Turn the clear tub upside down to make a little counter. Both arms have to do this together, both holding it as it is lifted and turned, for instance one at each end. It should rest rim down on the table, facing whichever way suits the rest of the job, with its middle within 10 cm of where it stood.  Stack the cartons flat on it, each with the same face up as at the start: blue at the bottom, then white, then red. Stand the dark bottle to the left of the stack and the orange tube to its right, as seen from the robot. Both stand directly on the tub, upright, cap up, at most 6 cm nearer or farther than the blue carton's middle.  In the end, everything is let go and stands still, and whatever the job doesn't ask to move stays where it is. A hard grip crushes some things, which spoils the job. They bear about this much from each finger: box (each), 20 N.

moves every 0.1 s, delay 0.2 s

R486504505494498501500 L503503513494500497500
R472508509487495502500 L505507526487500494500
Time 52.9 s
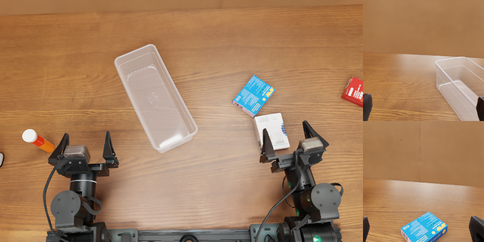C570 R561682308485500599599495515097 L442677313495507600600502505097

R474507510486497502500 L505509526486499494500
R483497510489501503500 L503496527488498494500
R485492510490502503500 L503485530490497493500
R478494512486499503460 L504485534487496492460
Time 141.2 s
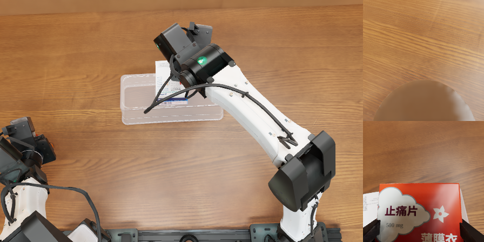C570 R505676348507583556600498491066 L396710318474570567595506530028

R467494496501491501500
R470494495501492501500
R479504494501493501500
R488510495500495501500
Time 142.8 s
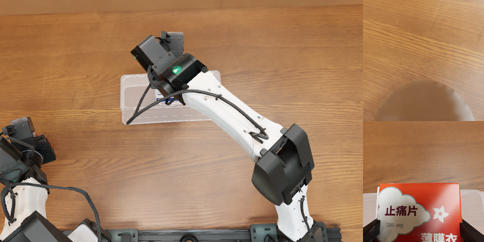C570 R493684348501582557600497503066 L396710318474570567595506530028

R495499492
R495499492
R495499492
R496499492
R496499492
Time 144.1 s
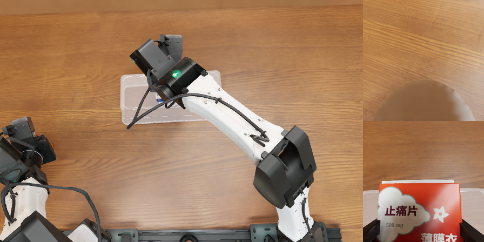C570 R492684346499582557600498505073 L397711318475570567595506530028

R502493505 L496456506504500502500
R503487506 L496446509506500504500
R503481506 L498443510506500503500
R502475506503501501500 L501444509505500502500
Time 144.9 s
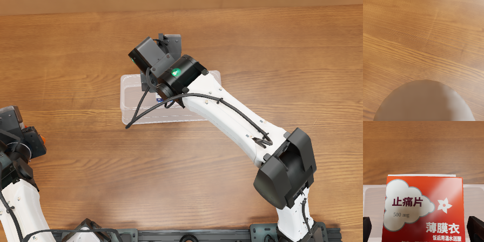C570 R492681344498583555600498506093 L398691318476571567595504530028

R501481507 L500453507505499503500
R500477507 L504449508505498503500
R501473506 L511444506504498502500
R501475507 L517442509505498502500
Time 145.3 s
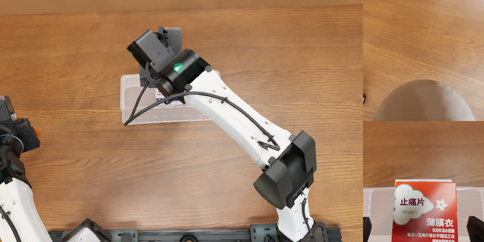C570 R492674344497583556600499506093 L400679319477570568596503529028

R503488506 L520445511507497502500
R506498504499501497500 L524455510505497500500
R505502505499501497500 L515468506504496500500
R511500502 L517472507504495500500
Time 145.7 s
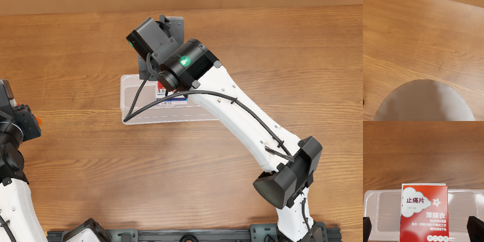C570 R492664343495581558600501506093 L408664323478568570596503527028

R520501497499501499500 L524475508504495500500
R529499492 L531472510504495499500
R526491496 L520474506505494499500
R530488493502502502500 L518477506505492499500
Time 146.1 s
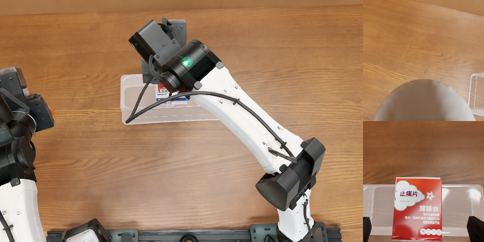C570 R495665341497583556600499507093 L418658326481568571597501525028

R535494490502502502500 L523481508503493499500
R542500486 L531480510503494498500
R534498490 L520483509503493498500
R533499490502501501500 L519488510502492498500
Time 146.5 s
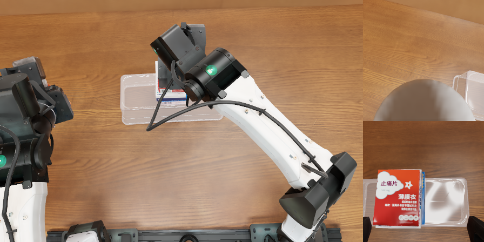C570 R505663337496582557600501506093 L429653329482566573597499525028

R534504489 L523490511502492498500
R541506485501501500500 L531488513502493498500
R532502490 L521489510502493498500
R532503489503500501500 L520489511502492499500
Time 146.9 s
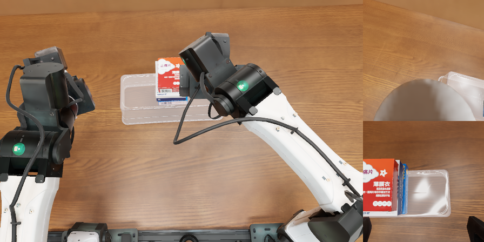C570 R518663331496581558600502504093 L442652333484567573597496525028

R534506489503500501500 L524490511502492499500
R541509484503500499500 L532491514502494499500
R530505490 L521492511502493499500
R530506489503500499500 L521492511502493499500
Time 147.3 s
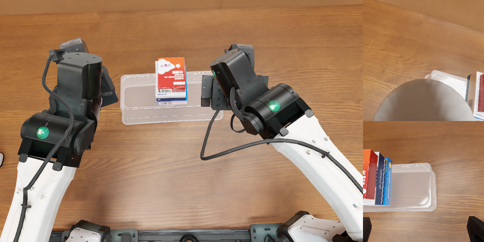C570 R529664326494579561600504504093 L453651336485568572597495525028

R533508489503500499500 L525491512501493500500
R540510485503500498500 L533492515501494500500
R530506489504500498500 L523494513502494500500
R529507489504499497500 L523495512502494501500
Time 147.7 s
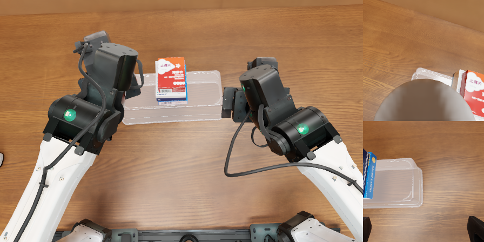C570 R540665320495576565600504503093 L464651339485570570596495527028

R532509488503499497500 L526493512501494501500
R538510485504500496500 L534494515501495502500
R528507489503499497500 L525496513502495501500
R527508489503498497500 L525497513502495502500
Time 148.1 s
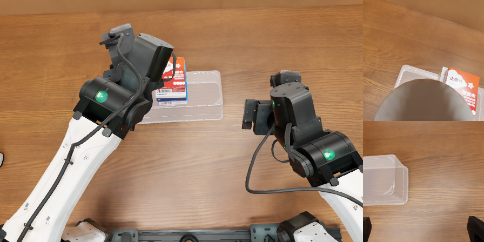C570 R549667316496573568600503502093 L474651342484571568596495527028

R531510488503498497500 L527496513502495503500
R536511485503498496500 L535497516503496503500
R525507489503497496500 L526500513502496503500
R522508490502496496500 L525501513502496503500
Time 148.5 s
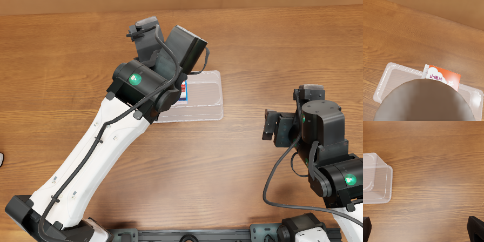C570 R563669310501568573600500499093 L487652346483572567596497527028

R524510489501496497500 L527501514503496504500
R529510487502496497500 L535504516503496504500
R519508491501494498500 L526505512502497504500
R505507496499493499500 L524510512503497504500
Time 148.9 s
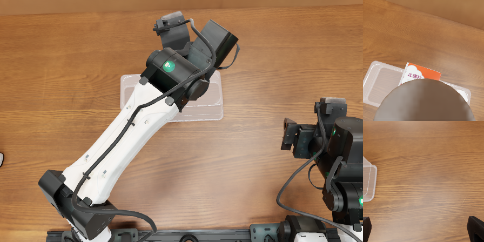C570 R572670306504565576600497497093 L496654349481573566596499528028

R496507500498493500500 L524511512504497504500
R496508500497496500500 L523511511504497504500
R499508500497498501500 L518524509502498506500
R500507500 L512531508503498506500
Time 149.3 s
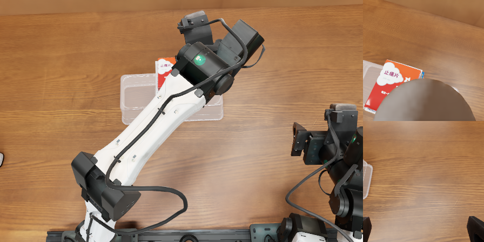C570 R575670304502562578600495501093 L506658352480573566596501527028

R500507500 L510536508503498506500
R501507500 L504534503501498507500
R501506500 L502534502501498507500
R501504500 L501534502501498507500
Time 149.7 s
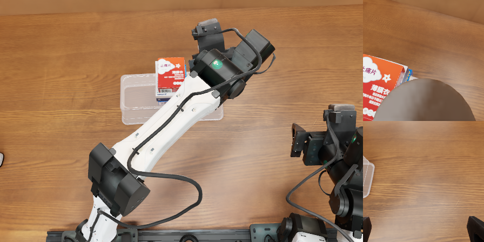C570 R575671304501563578600495503093 L511667355480572567596502527028

L500534501501498507500
L499530501501498506500
L498526501501498506500
L497523501501498506500
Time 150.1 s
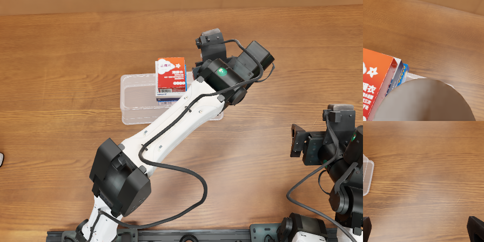C570 R575672304501564577600496503093 L513676355479572567596504526028

L497520501502498505500
L497519500501498505500
L496515499501498506500
L497513500501498505500
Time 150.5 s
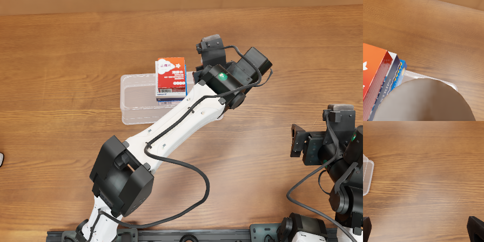C570 R575672304501564576600496503093 L513681355479571567596504527028

L497515501502498505500
L497517500501498505500
L496517499501498505500
L497513500501498505500
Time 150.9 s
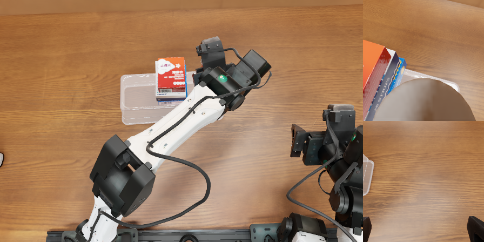C570 R575672304501564576600496503093 L513683355478571567596504527028

L497511500501498505500
L497509500501498505500
L497509500501498505500
L497509500501498505500
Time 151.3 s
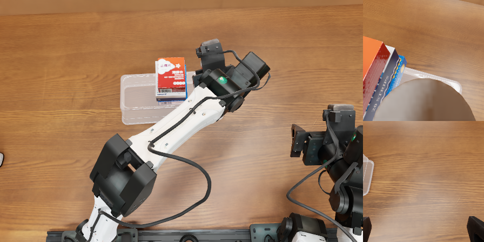C570 R575672304501564576600496503093 L513685355478571566596505527028

L497508500502498505500
L497507500501499504500
L497504500
L497504501
L498504500
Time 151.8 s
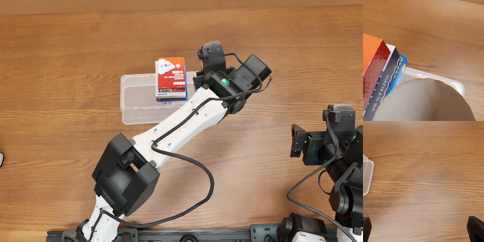C570 R575672304501564576600496503093 L513686355475570567596507528028

L499504500
L499504500
L499504500
L499504500
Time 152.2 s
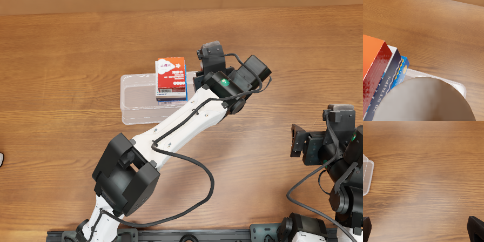C570 R575672304501565576600496503093 L512686355474569568596508528028

L500504499
L500503499
L500503499
L500504499
L500503499
L501503499
L501503499
L501503499
L501503499
L501503499
L500503499
L501503499499500500528
L501503499499500500528
L500498500501500500514
L500486502503499498500
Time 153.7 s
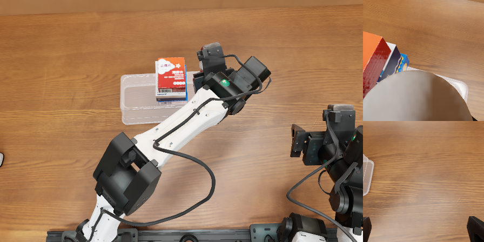C570 R575672304501565576600496503093 L513690354474571565596511527055

L499483503504499498500
L500483503504499498500
L500483503504499497500
L500483503504499497500
L502477498504499497500
L504471492504499498500
L505468489504499497500
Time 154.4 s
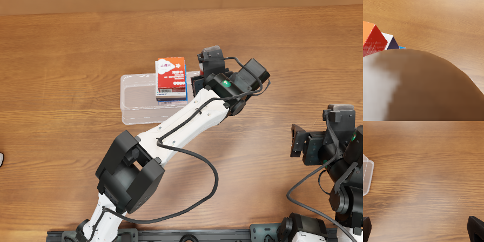C570 R575672304501565576600496503093 L512690354473571565596511527055

L509468486504500497500
L509468484502499497500
L509467483502499497500
L507465484501498496500
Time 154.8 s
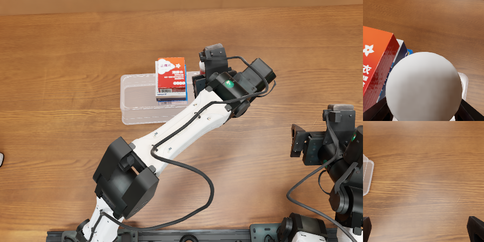C570 R575672304501565576600496503093 L513682350473571565596512527055

L503466484499498496500
L496464487498498496500
L491466489496498496500
L481476488494499496500
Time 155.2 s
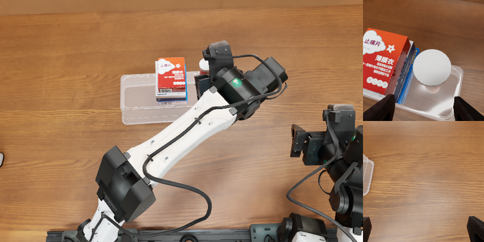C570 R575672304501565576600496503093 L513670345472571564595513527055

L474485489493499496500
L465492487491499498500
L471498489492500500500
L471503488491501500500
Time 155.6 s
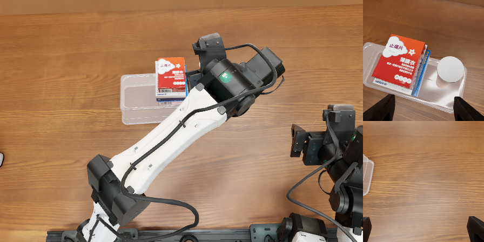C570 R575672304501565576600496503093 L505660340473575560595511528055

L468508485489502500500
L461508484488502500500
L472506488491502499500
L477506489492503499500
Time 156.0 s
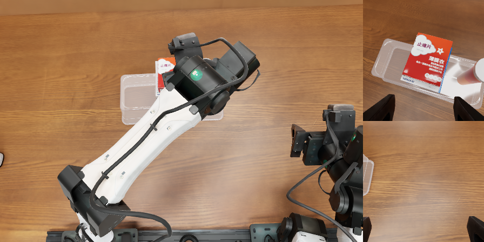C570 R575672304501565576600496503093 L495658337472579555595513528055

L477509488491503499500
L469510487490502498510
L464507486490503497510
L463507485490503497505
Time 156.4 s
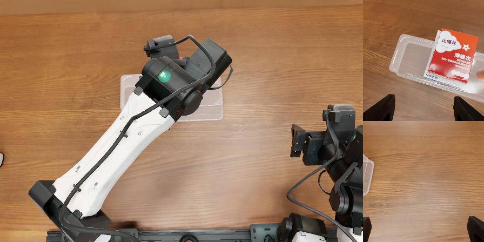C570 R575672304501565576600496503093 L484657333473582550595514528057

L476508489491504497500
L477510489492505497500
L473512487491505496500
L466511485492505495500
